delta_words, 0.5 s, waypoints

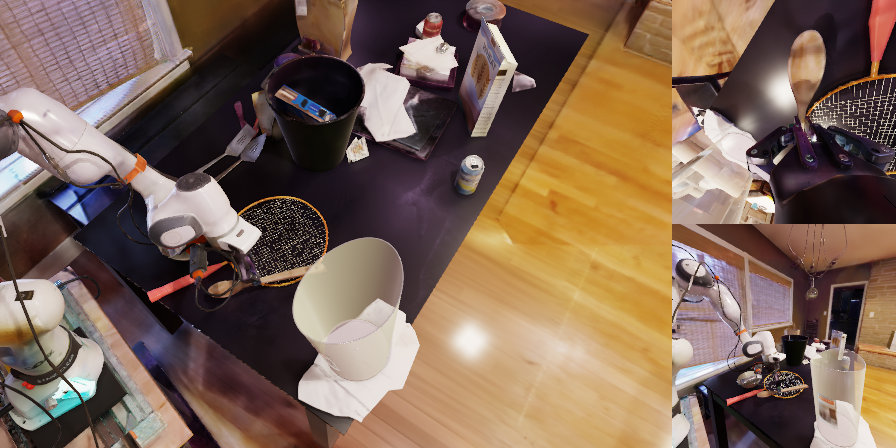R -207 1097 522, 26 95 -20, -23 26 94, 14. Camera 1174, 0 85 53, 100 0 0

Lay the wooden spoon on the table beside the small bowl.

R left 56 down 27 near 37 tipaway 2 cw 7 tipleft 2 close 14
